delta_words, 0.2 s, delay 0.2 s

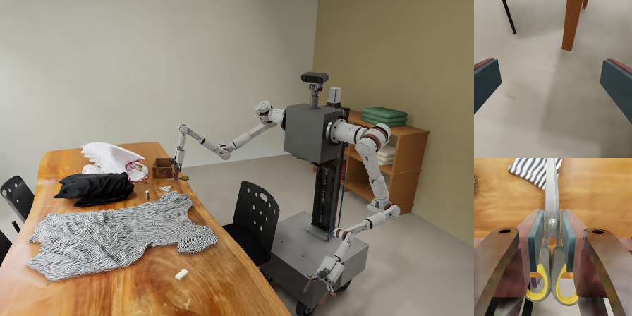R -391 794 1818, -21 97 -8, -38 0 92, 15. L 322 1023 1044, -60 65 -47, -62 -1 78, 78. Base. Camera 858, 0 34 94, 100 0 0

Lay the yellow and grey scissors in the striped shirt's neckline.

R right 9 up 4 near 26 ccw 4 close 15 L right 0 tipaway 0 B500500500
